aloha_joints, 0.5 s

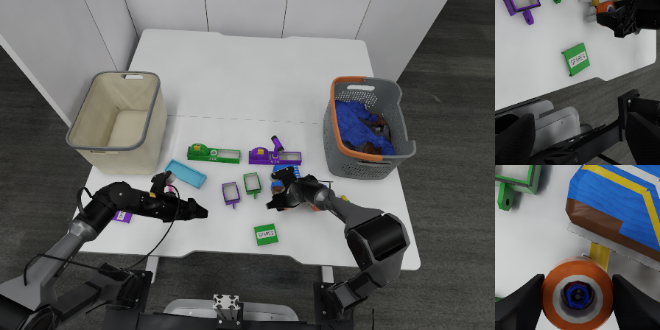R joints 28 97 -50 -6 32 6, 297 -158 72, 23 11 -97, 44 -90 0, 54. L joints -17 60 -42 -44 61 2, 170 112 237, 13 -67 -73, -11 -74 66, 70. Camera -98 -29 973, 51 1 -86, 5 -100 2
[-0.297, 1.050, -0.733, -0.766, 1.057, 0.028, 0.70, 0.482, 1.697, -0.866, -0.098, 0.562, 0.109, 0.54]

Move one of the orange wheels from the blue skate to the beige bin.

[-0.261, 1.528, -1.049, -1.174, 1.126, -0.513, 0.78, 0.487, 1.622, -0.935, -0.083, 0.716, 0.098, 0.42]
